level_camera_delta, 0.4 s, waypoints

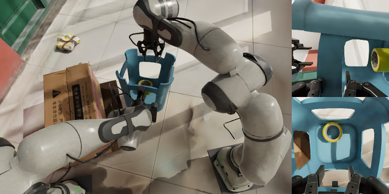R -4 765 576, -5 94 -34, 98 -1 -18, 50. L -43 825 431, 17 31 94, -6 95 -30, 39. Camera 1166, -3 91 42, 100 4 0

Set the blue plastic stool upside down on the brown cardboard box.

R585426507506500499501 L447415509500490500461
